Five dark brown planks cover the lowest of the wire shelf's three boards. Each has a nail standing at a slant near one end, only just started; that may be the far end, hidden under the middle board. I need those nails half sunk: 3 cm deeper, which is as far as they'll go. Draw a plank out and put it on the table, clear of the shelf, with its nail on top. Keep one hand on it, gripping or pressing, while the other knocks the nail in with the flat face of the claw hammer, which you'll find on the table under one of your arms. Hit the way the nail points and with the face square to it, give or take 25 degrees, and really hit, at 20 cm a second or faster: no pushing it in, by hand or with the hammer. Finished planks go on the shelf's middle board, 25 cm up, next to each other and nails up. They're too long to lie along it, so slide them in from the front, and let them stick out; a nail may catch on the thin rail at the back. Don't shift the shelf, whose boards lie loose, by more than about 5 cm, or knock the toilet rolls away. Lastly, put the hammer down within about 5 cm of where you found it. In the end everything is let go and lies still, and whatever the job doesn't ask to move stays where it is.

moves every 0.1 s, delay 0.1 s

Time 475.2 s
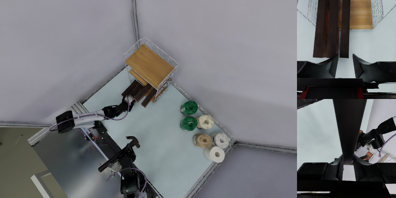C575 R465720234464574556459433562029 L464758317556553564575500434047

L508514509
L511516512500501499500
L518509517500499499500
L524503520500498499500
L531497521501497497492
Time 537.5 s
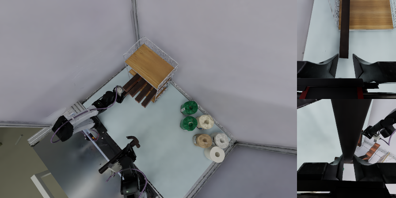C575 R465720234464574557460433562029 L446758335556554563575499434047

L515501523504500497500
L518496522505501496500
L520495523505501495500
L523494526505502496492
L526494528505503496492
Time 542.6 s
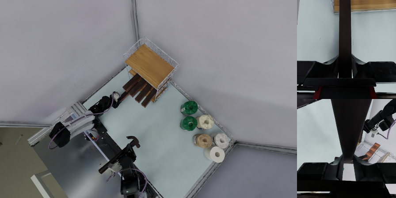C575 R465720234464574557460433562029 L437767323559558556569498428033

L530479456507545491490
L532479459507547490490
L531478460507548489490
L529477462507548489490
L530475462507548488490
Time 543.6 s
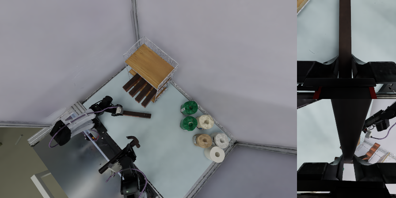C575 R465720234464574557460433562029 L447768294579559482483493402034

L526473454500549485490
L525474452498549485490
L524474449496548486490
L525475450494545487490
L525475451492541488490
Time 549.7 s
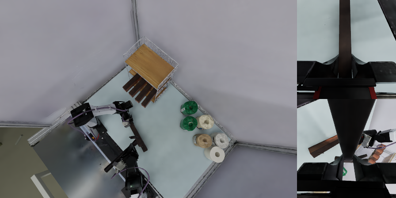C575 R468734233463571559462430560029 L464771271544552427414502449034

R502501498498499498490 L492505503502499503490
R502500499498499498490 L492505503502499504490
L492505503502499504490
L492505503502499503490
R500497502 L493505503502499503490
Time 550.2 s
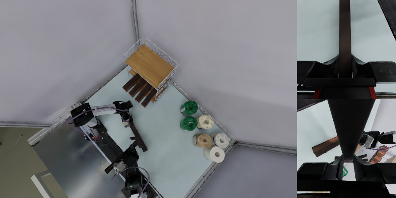C575 R468736231464574556460433562029 L464771271544552427414502449034

R500495503 L493505503502499503490
R500496502 L493505503502499503490
R500498501 L493505503502499503490
L492505503502499504490
L492505503502499504490
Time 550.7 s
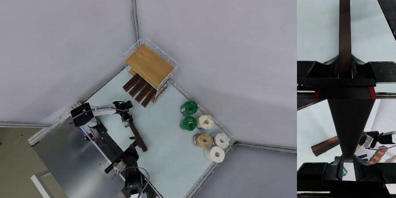C575 R468735232464574556459433562029 L464771271544552427414502449034

L492505503502499504490
R493505512 L496505501501500502490
R486509523 L499505500500500500490
R483511530 L499505500
R481508533503501501490 L497506500
R487498524505502501490 L497506500
R494491517506503501490 L497506500
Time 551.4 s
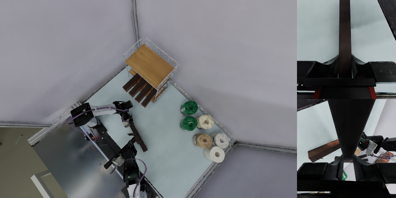C575 R464742238463577552457437564029 L464771271544552427414502449034

R521524480506503501490 L497506500
R545562447505503501490 L497506500
R529543462503502501490 L497506500
R502506493 L498506500
R471465531 L497505500
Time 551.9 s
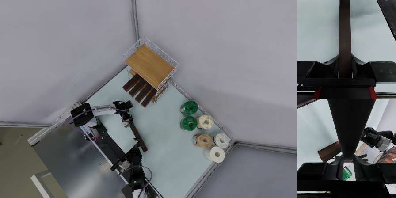C575 R473751230465573559460432561029 L464771270544551426414502450034

R466456538 L497506501
R482466523 L497506501
R496483508500504500490 L497506501
R526540466496504499490 L497506501
R551586431494504499490 L497506501
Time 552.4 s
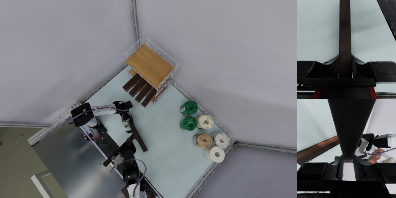C575 R463737242461571559458429557029 L464771270544551426414502450034

R533561451494503499490 L497506501
R503512489495502499490 L497506501
R469465530 L497505502
R464455538 L496505502
R481466523 L496505502502500502490
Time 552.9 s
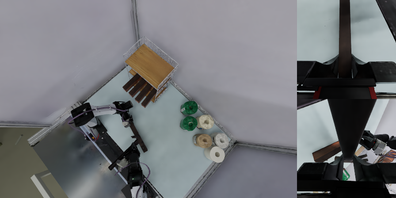C575 R467747235463574555457433561029 L464771270544550426414502450034

R497484508499505500490 L496505502502500502490
R527539467496505499490 L496505502502499502490
R549583434494504499490 L496506502502499502490
R532559452494503499490 L496506503502499502490
R504513488495501499490 L496506502502500502490
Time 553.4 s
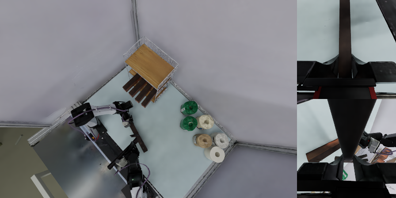C575 R471749232463572559460430560029 L464771270544550425414502450034

R474461521498498500490 L496506503503499503490
R472445523 L496505503502499503490
R494448500 L496505503502499503490
R513462478499504500490 L496505503502499503490
R518490471495504499490 L496505503502499503490
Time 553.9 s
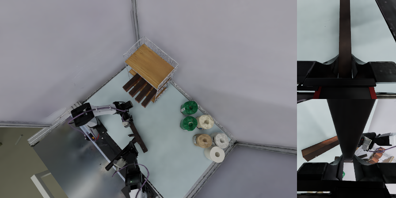C575 R466735236461570560458429557029 L464771270544550425413502450034

R514506472492503499490 L496505503502499503490
R506509484494501500490 L496505503502499503490
R501507492496500500490 L496505503502499503490
R500504495 L496505503502499503490
R500503496 L496505503502499503490
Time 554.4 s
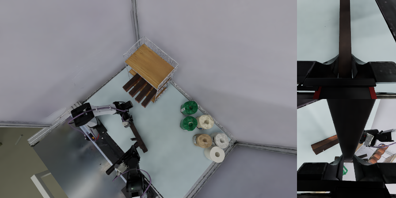C575 R470734230464574557459432562029 L464771270544550425413502450034

R499502497 L496505503502499503490
R499502498 L496505503502499503490
R499502498 L496505503502499503490
R500493494498500500490 L496494500498499503490
R501485491495500500490 L497484498493499503490
R501470491495500500490 L499471497490498502490
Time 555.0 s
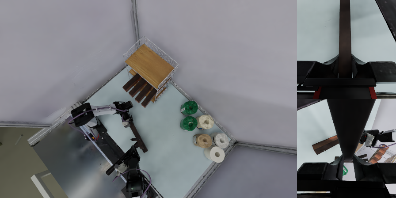C575 R470734229464575556459434563029 L464771270544550425414502450034

R500455495 L502459496488498500490
R506451500499506503490 L508448495489499497490
R512457501496511505490 L511438493490499494490
R530483498491523509490 L509432499492494491490
R544504496488533512490 L505431503492489490490
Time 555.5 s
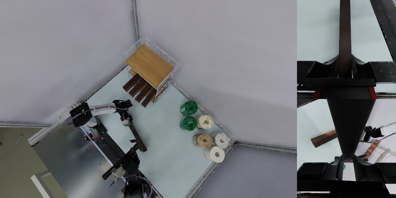C575 R472715228464572559464431563029 L462766271543551425415494448034

R554522492485541515490 L492439514492478492490
R558529488483544516490 L482449521491471493490
R558532486483546518490 L473460524491466495490
R558537484482548519490 L472465524492465495490
R555541481482551522490 L476466524493465494490
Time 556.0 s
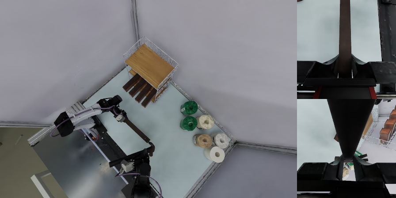C575 R492717227481574565510436576029 L454754280566550444437496422034

R552543479482553524490 L477466524494466493490
R545543476483554526490 L478467524495466493490
R539540474485554527490 L477469524495466493490
R531538472487554528490 L476470524496466493490
R526537470488555529490 L476471525497466493490
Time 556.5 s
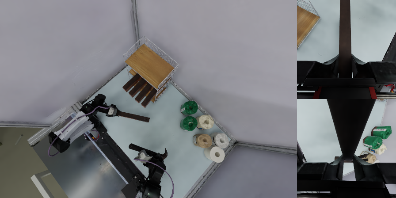C575 R512726220499580560569457558029 L441748293585550484484497401034

R523536470489555529490 L476470527498466492490
R521535470489556530490 L477470528500466492490
R517535471490556531490 L476469531501466492490
R514535471490556531490 L475467533503466493490
R509534473491557532490 L473461536504465493490
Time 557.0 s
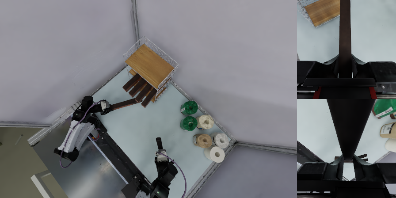C575 R523732212510584553599486504029 L428744304582550527534496406034

R505533475492557532490 L472455538506464493490
R500532477493558532490 L477437534508470494490
R496531478494558533490 L484421529509476495490
R494530479494558533490 L495410521510486496490
R493529480494558534490 L504409514509492497490
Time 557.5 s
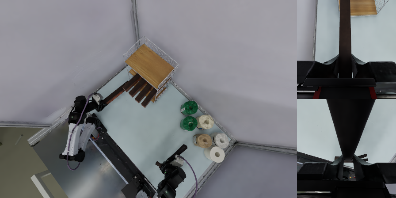C575 R529738206516588545581514444029 L416736314562555556570493429034

R492530481494559534490 L511418506508496497490
R491530482494559535490 L515425501508497497490
R489530483494558534490 L518433499510499496490
R488530484494556534490 L520436500511501495490
R487530486494555533490 L516446503512501493490
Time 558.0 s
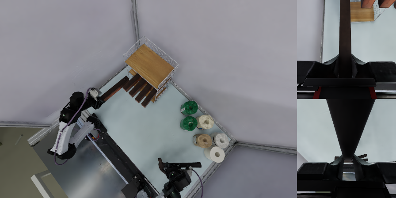C575 R534743201516592537525532409029 L419717313557561555572497430034

R486529488494555534490 L511453507512499491490
R485529489494555534490 L507459509513498490490
R484528490494555534490 L507460508513499489490
R483528490493555534490 L509458508514500488490
R483528490493554534490 L510457508514501488490
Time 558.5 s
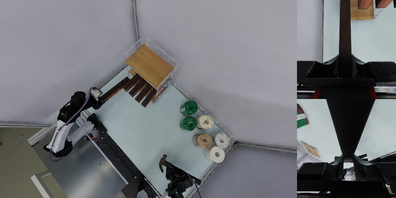C575 R536748199513595530463532413029 L420715312554564554572498430034

R483528490494553534490 L511460509514501488490
R482528489494551533490 L510467509512501490490
R484533488495542529490 L510477508510501492490
R487536488496533526490 L508484508507501495490
R489542485496522521490 L506489507505501496490
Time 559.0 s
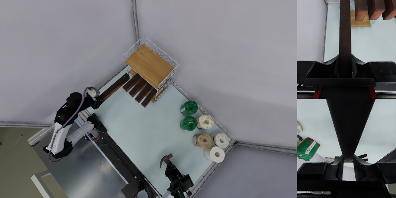C575 R539754198507597525419520445029 L421708313558555559572498431034

R490545484497513518490 L504492506504501498490
R485544484497508517490 L503495503503501499490
R481542484496506518490 L501498502
R477531488497504517490
R473522491498502516490
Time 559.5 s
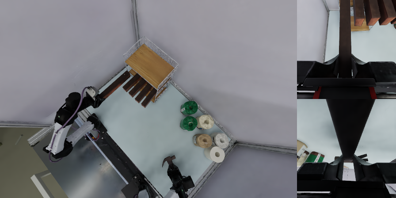C575 R543766193504597523411514457029 L422705315561551561572498430034

R471514493498502515490
R469512494498502515490
R468512493498502516490
R467512493498502516490
R469511494498502516490
